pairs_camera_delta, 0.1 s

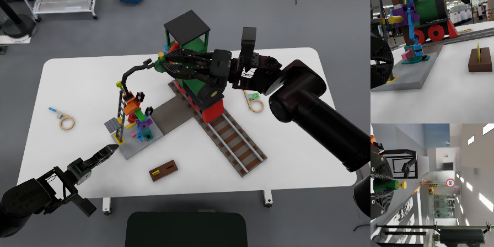R -50 -159 622, -98 -15 8, 17 -90 41, 16. L -242 80 832, 62 -50 60, -39 46 79, 0. Camera 856, -1 -39 -92

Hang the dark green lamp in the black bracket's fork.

R: position x=-7 y=+3 z=-3 rotation rx=+0.1 ry=-0.2 rz=+0.0 grip=-16 | L: position x=+0 y=+0 z=+0
